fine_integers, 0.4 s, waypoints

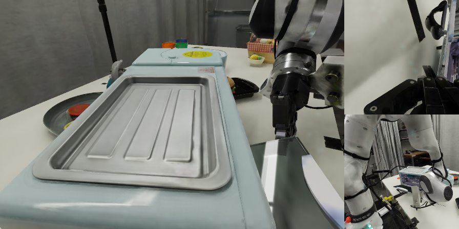R 369 94 61, -2 88 -48, 30 46 83, 0. Camera 402 455 315, 42 -76 -49, -88 -46 -4
36878,9424,6087,-3696,-25369,-14980,14

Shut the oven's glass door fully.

39070,11704,14087,-13360,-19450,-14650,0
